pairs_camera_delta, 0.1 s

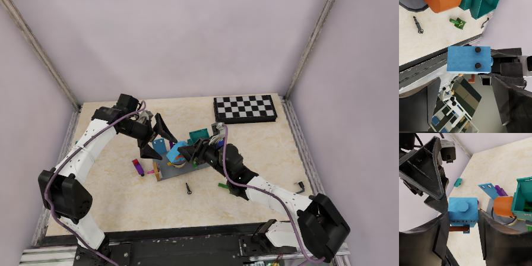R -50 54 840, -73 -53 43, 54 -6 84, 46. L -120 53 836, 75 34 57, 61 -69 -40, 90. Camera 983, 0 -56 -83

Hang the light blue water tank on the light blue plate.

R: grip=-46 | L: position x=+0 y=+0 z=-2 rotation rx=+0.2 ry=+0.0 rz=-0.1 grip=+1
